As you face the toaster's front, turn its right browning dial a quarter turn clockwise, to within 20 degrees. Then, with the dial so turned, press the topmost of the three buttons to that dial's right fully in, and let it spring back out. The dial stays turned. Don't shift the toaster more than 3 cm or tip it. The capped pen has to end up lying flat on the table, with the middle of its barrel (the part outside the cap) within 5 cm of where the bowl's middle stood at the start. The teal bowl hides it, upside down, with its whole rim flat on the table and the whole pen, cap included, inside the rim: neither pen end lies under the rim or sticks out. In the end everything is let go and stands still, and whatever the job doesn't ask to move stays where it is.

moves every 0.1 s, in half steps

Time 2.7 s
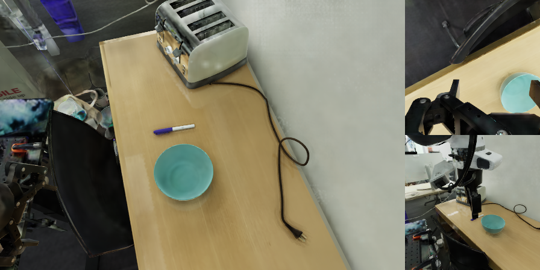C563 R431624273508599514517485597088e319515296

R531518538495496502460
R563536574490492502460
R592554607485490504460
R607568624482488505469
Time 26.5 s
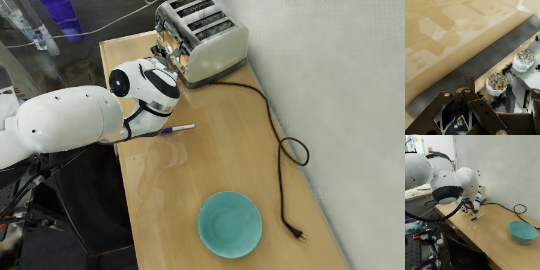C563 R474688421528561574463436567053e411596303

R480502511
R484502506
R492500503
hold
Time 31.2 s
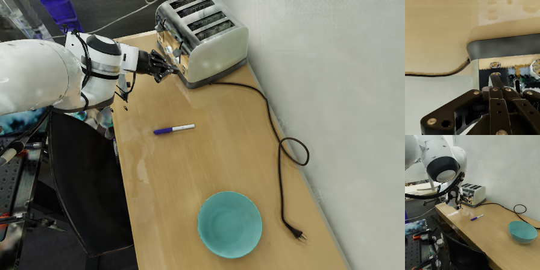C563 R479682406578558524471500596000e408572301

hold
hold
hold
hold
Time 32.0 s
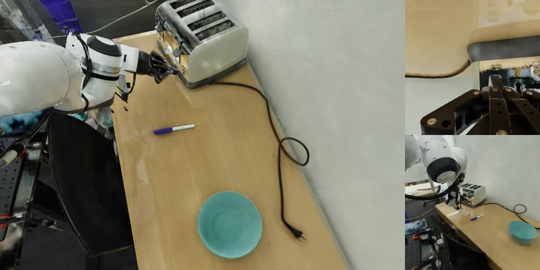C563 R479683405578558524471500596000e408573300

hold
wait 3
R506498505
R511498509501498498500
R511498509
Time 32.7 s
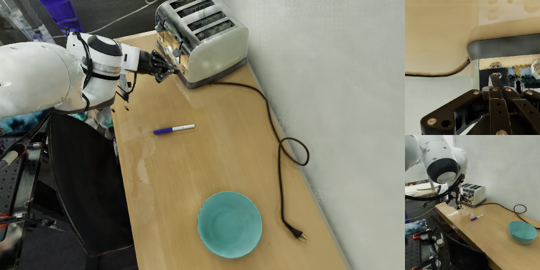C563 R480682406578558524471500596000e408573300

R511500509
R510502511e498492523
R510502511e497490527
R511502514
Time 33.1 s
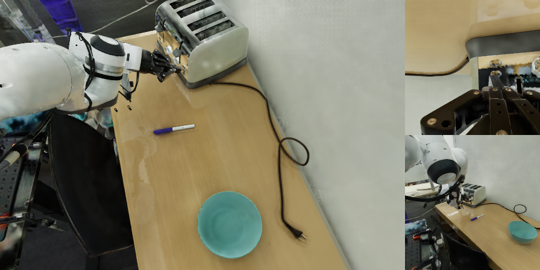C563 R481682407578557525470499595000e408574300

R512502512
R513504510
R509504509
R506506505e497486527
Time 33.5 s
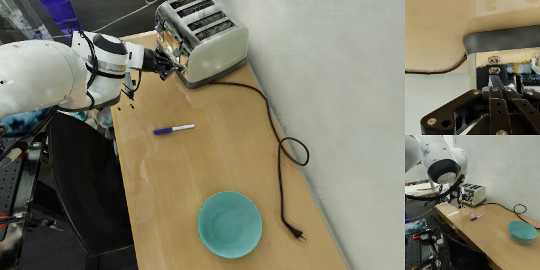C563 R483682408578557526469499595000e408574302

R503508503
R502508501
R500506500
R500506500
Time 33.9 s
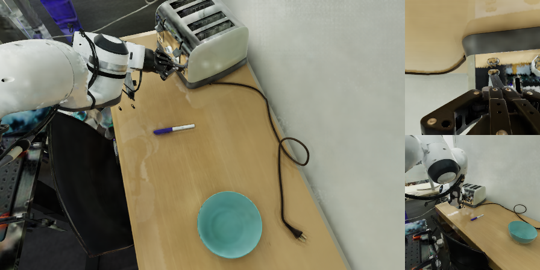C563 R483683408578557526469500595000e408574303

hold
hold
R501492498
R503488497
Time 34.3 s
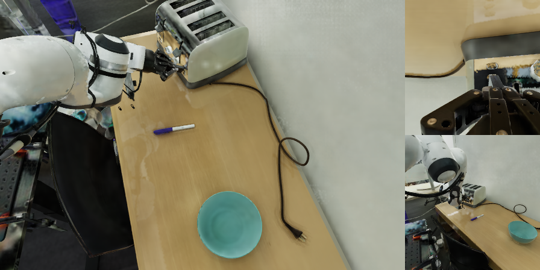C563 R483684409578558525470499595000e408574305

R503488497
R503490497
R502492496
R502494496
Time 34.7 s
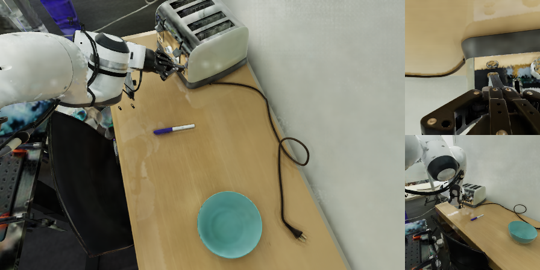C563 R483683409577558525470499595000e408572305

R502494496
R502494496
R485494485
R467494472498502499500
R455486449498508505540
R442482428496514514540
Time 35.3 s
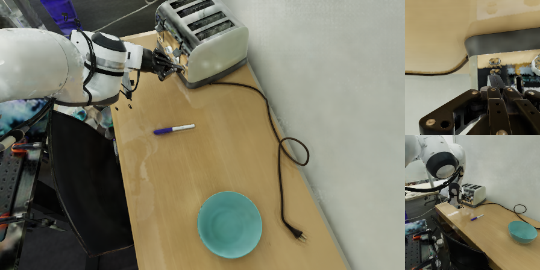C563 R482682407578558524471499596004e407570305

R447470408495524526540
R454456398493532534536e459412453
R462446393492536538526e454410455
R463442396492534542517
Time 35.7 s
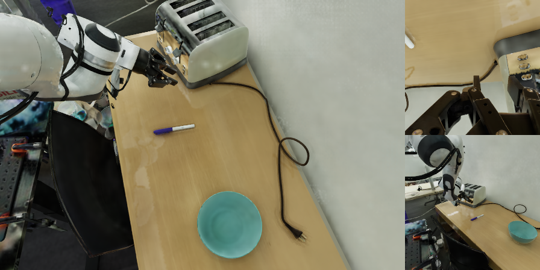C563 R478676392570571508491497600045e402558299

R468430400492524547508
R472422402492514551500
R484426403494496558500
R486448428497488547500
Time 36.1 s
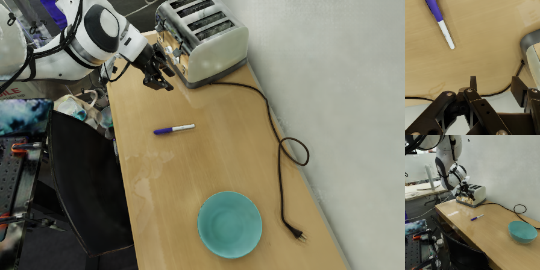C563 R478663378551586498503500600049e395547292

R492456431499478552500e472484430
R487478455499480541500e487500446
R494510449499472552500
R505538441499468561500
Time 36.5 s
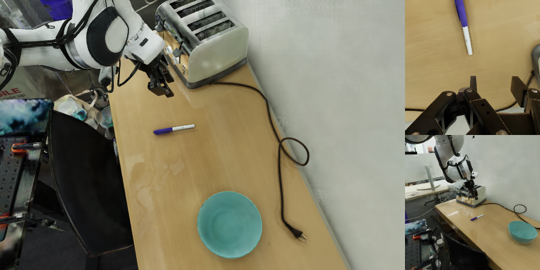C563 R478659367532595498496503600049e392545286

R509580436497466566500
R514612445501468566500
R508602473507476549500
R501584498510482535500e548590486
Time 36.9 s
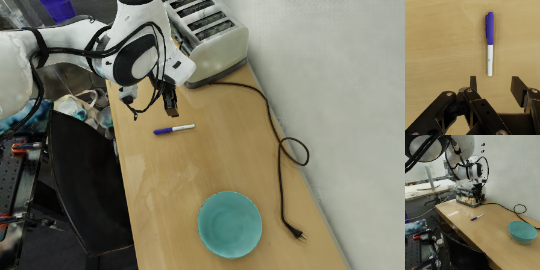C563 R481668357508600496485505599049e397554282

R496556514510488522500e531560494
R493532516506490516500
R492518512504490511500
R492514507502490510500
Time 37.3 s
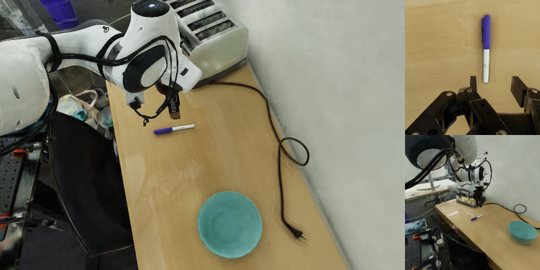C563 R481671358503600499483502598049e399559282

R494516504503492508500
R495514502504496506500
R497510503
R497504501
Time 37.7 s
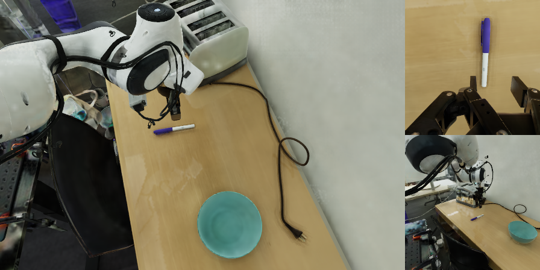C563 R480674358500600500480500598049e400561282

hold
R498494499
R499494497
R499496497
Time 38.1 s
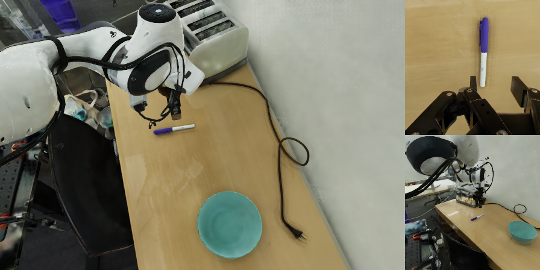C563 R480673359499600500480499598049e401561282

R497498497
R497500497
R496500498
R496500498
R496500498
R496500498
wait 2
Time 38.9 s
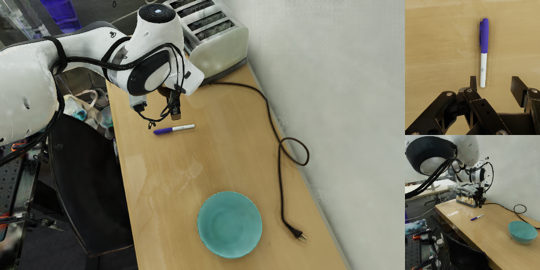C563 R480673359499600500480499598049e400561281

hold
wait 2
R501528498498500499496
R498558499
R499570497
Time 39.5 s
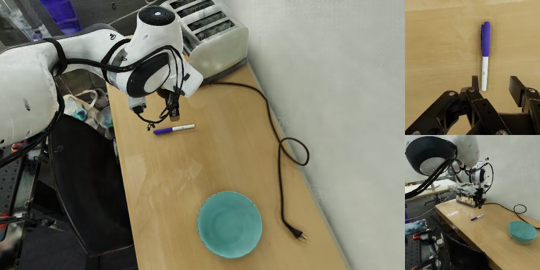C563 R479676358498600500480500598045e401562281

R503592503
R507604510
R510588513
R513588515e523546526
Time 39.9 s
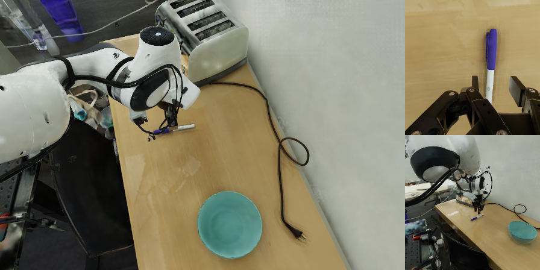C563 R477686356497600499479500598045e403566281

R519582515e524544530
R525566513501500494500
R525552513501500494500
R524544515501500494500
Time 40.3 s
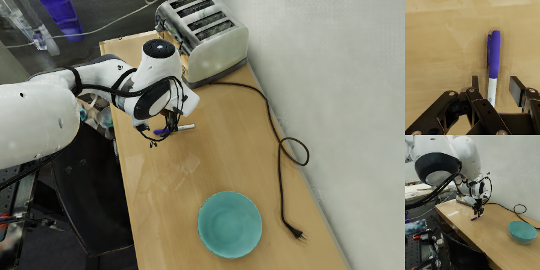C563 R476695357497600500479500598045e405570283

R523536512
R521534512
R521530512
R520528513
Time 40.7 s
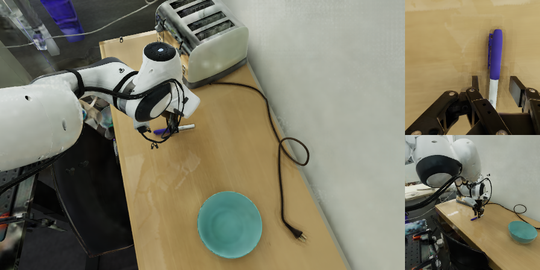C563 R477696357497600500479500598045e405571284

R518524513500500496460
R518524513500500496460
R519522511500500496460
R519522511500500496469
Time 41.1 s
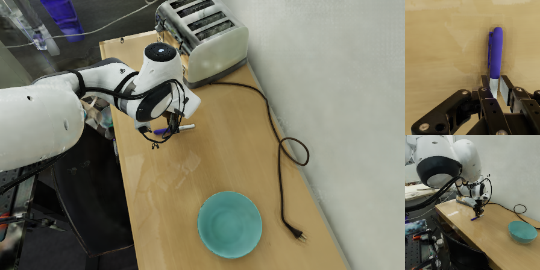C563 R477697357498600500479500598017e405572284

R515520511500502496479
R509516509502502496489
R505514504501502498492
R501514503501500498492
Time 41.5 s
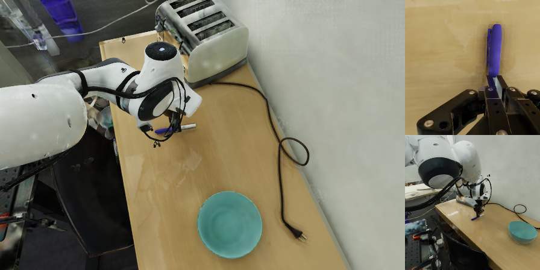C563 R479698358500600500479500598009e406573285

R502514501500500500492
R502514501
R500514500
R500514500
R498514499
R498500499
R498484499
R498470499
R498454499
R496456498
R492462494
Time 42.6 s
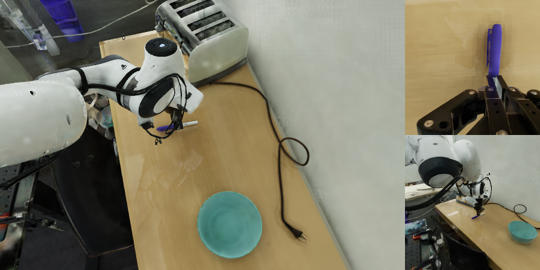C563 R481696360501600500479500598009e406572286

R488472488
R484478486
R482482487
R482486492
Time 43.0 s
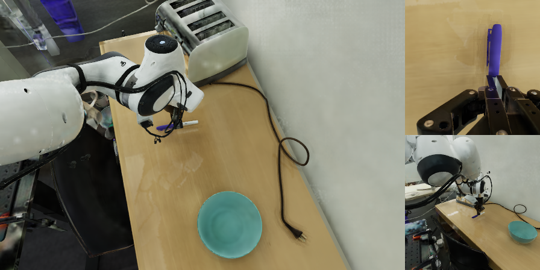C563 R480693359501600500480500598009e405571285

R486492496
R492496499
hold
hold
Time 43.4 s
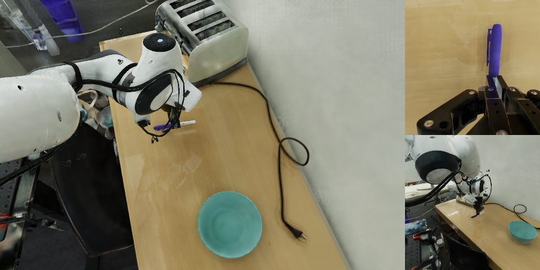C563 R479692358500600499480501598009e404569285

hold
R504502502
R504502502
R504502502
R504502502
R504502502
R504502502
R504502502
R504502502
R504502502
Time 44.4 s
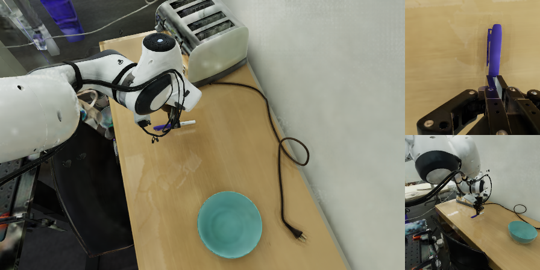C563 R479692358500600499479501598009e404569285

R504502502
R504502502
R502502501502500501495
hold
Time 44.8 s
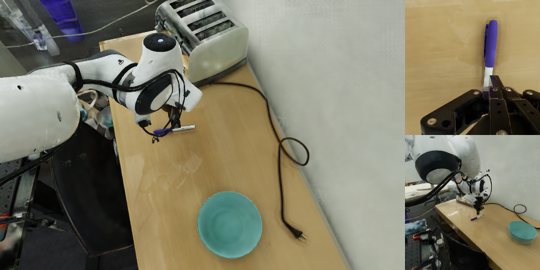C563 R479692358500600499479500598000e404569285

hold
R500500500
hold
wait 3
R499500502500500500537
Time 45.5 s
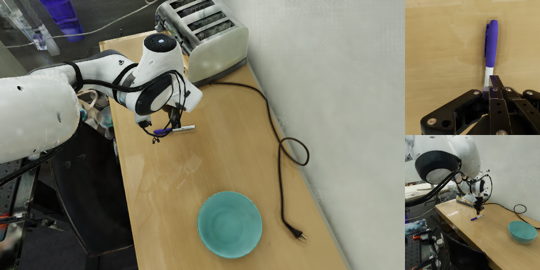C563 R479691358499600500479500598000e404569284

R499500502500500500537
R499500502500500500534
R499500502500500500524
R499500502500500500515
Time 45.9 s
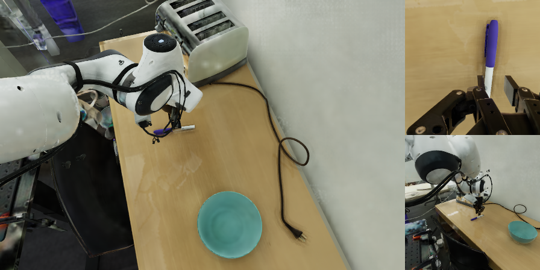C563 R479691358499600500479500598035e404569284

R499500502500500500506
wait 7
R501512498500504500500
R503524497500506500500
R503524497500506500500
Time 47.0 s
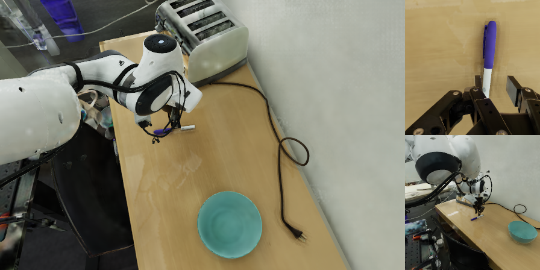C563 R478692358499600500480499598038e405570284

R506530496499508497500
R509530495499510497500
R511530494498510495500
R514524498498508495500
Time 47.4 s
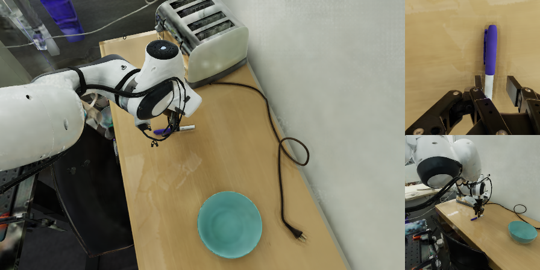C563 R478696358497600501483499598038e405572284

R516524498499506493500
R517524501497504492500
R517522501497502492500
R515520500497502492500
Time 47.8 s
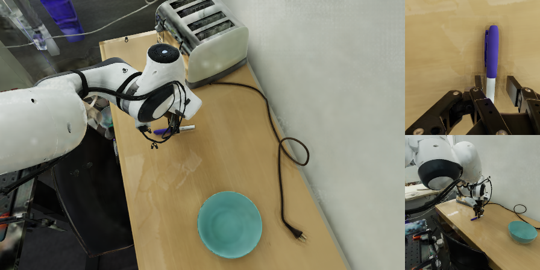C563 R477698358496600501484498599038e406573284

R517520501497502492500
R516516498497502492500
R516514498497502492500
R516512498497502492463
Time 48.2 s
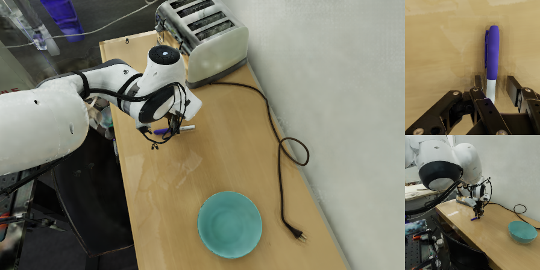C563 R477699358496600501484498599038e406574284

R518510499497502492463
R517510501497502492466
R513508501499502493476
R508506501498502495486
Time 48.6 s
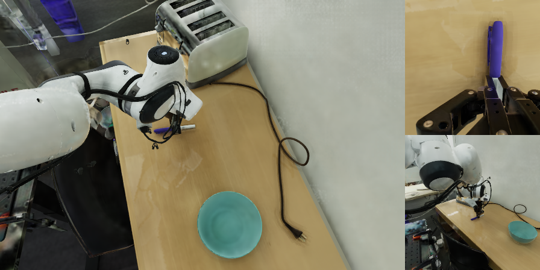C563 R479700358499600501485499599010e406574285

R503504497499500497490
R501504494498500499490
R501504494500500500490
R501504494
R501504494
R499504493
R498504495
R498504495
R498504495
R498504495
R498504495
R498504495
R498504495
R498504495
R498504495
R498488495
R498474495
R498458495
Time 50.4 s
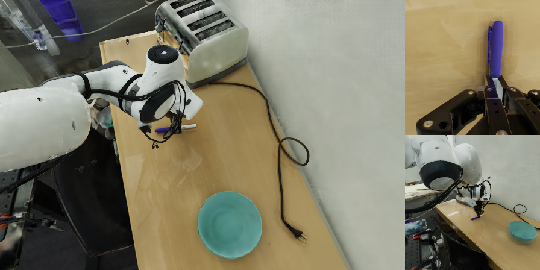C563 R480700358500600500485500599010e406574286

R496444494
R501436454499492502490
R503434414499486502490
R501440376498478504490
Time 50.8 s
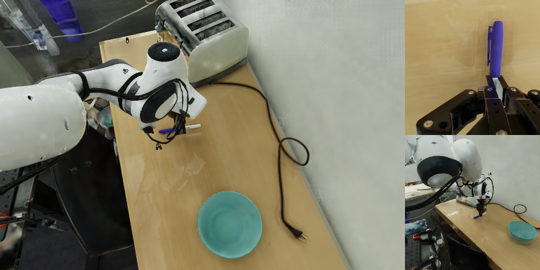C563 R484695356503600500483500599010e405572285

R495448355499474506490e454442427
R489460353500472509490e455448429
R488468361500472509490
R489480372501472507490
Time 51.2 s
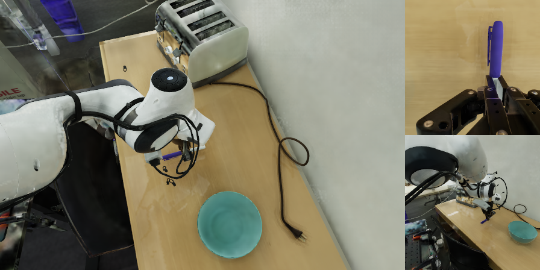C563 R488691333502600499473502596010e401568274

R490492381502472505490
R488508405502476505490
R488520424504480506490
R485526460504486506490
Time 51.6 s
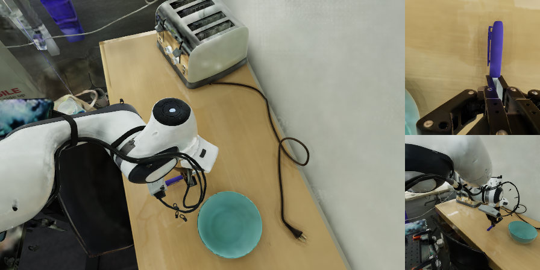C563 R489694314502600497462503593010e397568267

R485528489505490504490e502506496
R488524508507494503490e505508502
R492520514505494502490
R492514512505496504490
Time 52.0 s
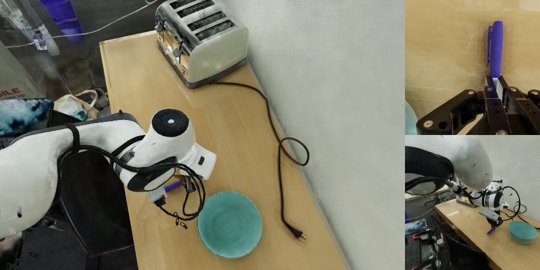C563 R488698312502600498460503592010e398570267

R495508511505496504490
R496504509505496504490
R498502510505496502490
R496500509505496502526
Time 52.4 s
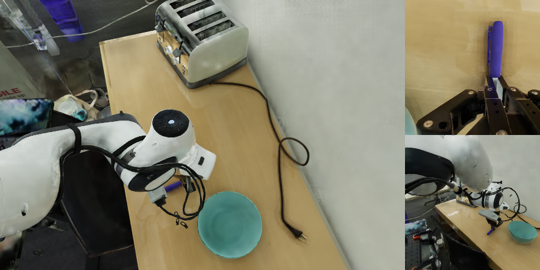C563 R488700312502600497460503592011e398570268

R496498509505496504526
R496498509505496504524
R496498509505496504515
R494498508505498504505
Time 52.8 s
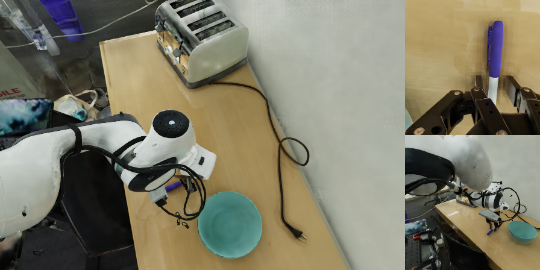C563 R488700313501600498459502591035e398570268

R495498506
R496498505
R498498504
hold
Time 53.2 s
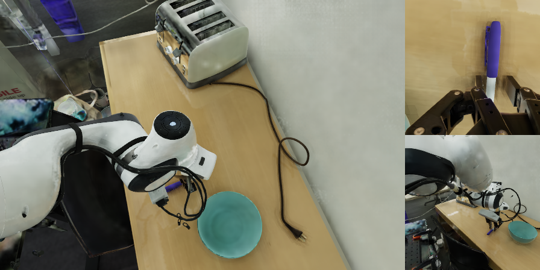C563 R488700313500600499459501591035e398570268

hold
hold
hold
R497462497500502500500
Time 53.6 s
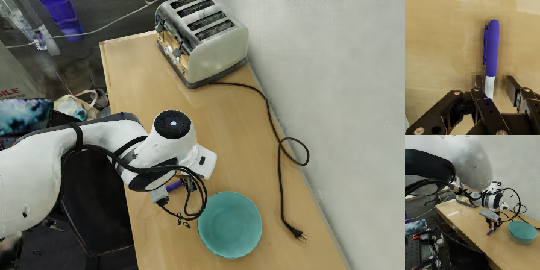C563 R488700314500600500459500591035e398571268

R498426495501504498500
R501402483503518493505
R499390467503532488505
R492398448505552480500
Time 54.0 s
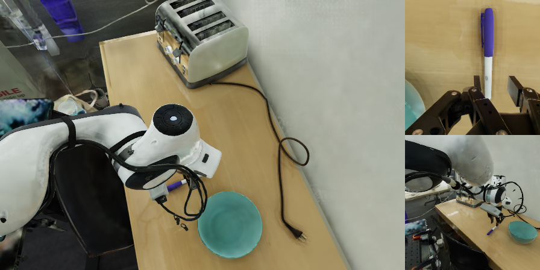C563 R491690314503600504464498593040e396567266

R488410440505568474500
R485424436506576468500e436386511
R484432434505582465500e440384530
R485438432499584462500
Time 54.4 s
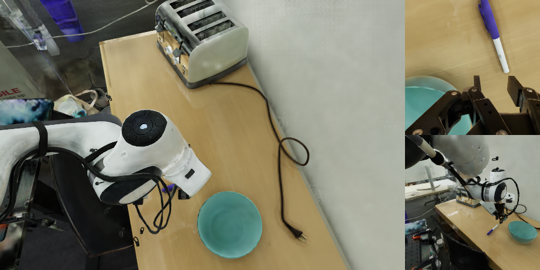C563 R495678306520598506504493600040e389555265

R485438430495584463500
R488440433489584462500
R489442436487584461500
R493448438485584460500
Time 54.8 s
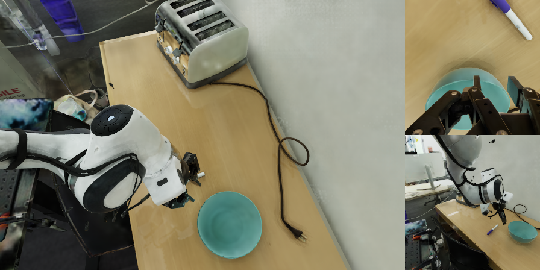C563 R496673296536593490543493590040e386545273

R495452438483584460500
R494462436480586461500e493454593
R493472433477586463500e502470584
R496480435473584466500
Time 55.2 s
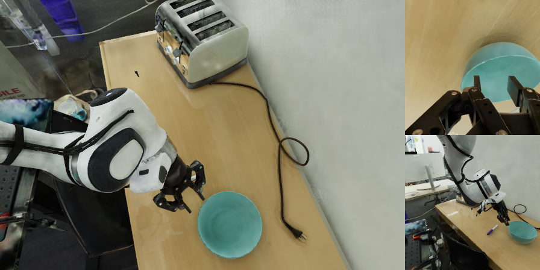C563 R497670287540584464576491564040e387541285

R502486437471580467500
R507494440470574469500
R511504441473568473500
R513518447475564478500
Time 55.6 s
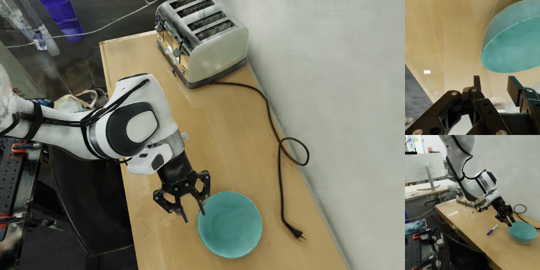C563 R497667279532571437594487533040e391543293

R513528451477560483500
R511528466485542489500
R512524479493524492500
R508518486496512494500
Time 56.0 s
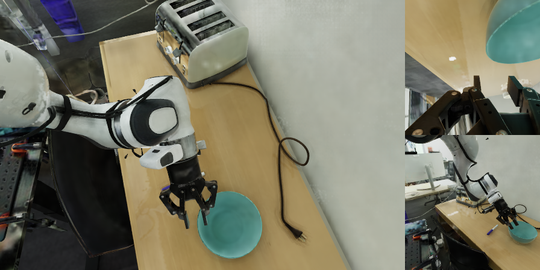C563 R498669276521564426598485515040e397550297

R504510486498506495500
R500506489
R499504493
R498504495
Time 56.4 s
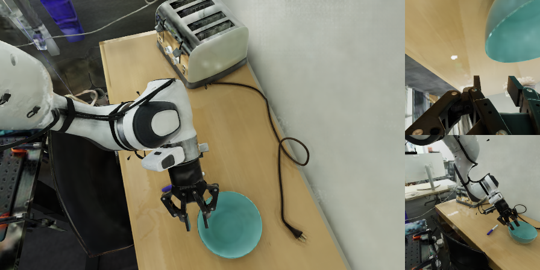C563 R499670274521563426598483513040e398551297

R498504499
R500504500
hold
hold
